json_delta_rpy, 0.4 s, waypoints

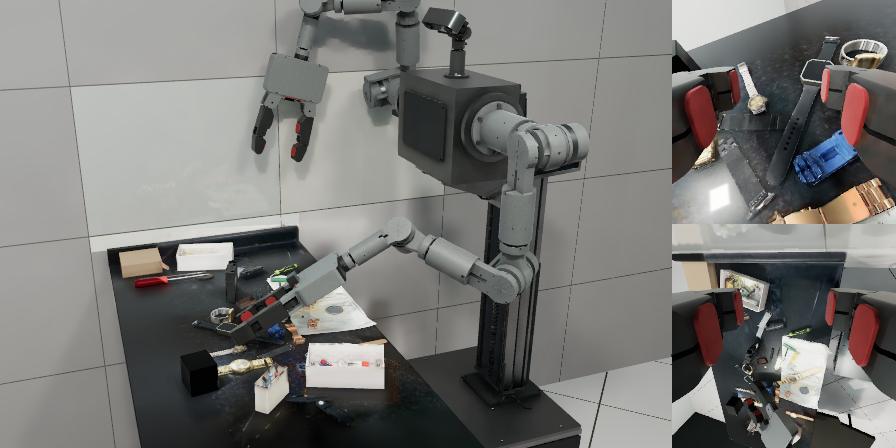R 379 -397 319, 28 2 -96, -96 -2 -28, 106. L 626 137 35, 83 -19 -53, -35 -91 -22, 106. Camera 943 1678 870, -32 -88 -34, -94 34 0

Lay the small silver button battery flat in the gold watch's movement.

{"right": {"position": {"x": 0.9, "y": -1.8, "z": 1.1}, "rotation": {"roll": -0.1, "pitch": -0.1, "yaw": 0.0}}, "left": {"position": {"x": 0.1, "y": -2.0, "z": -1.0}, "rotation": {"roll": 0.1, "pitch": 0.2, "yaw": 0.0}}}
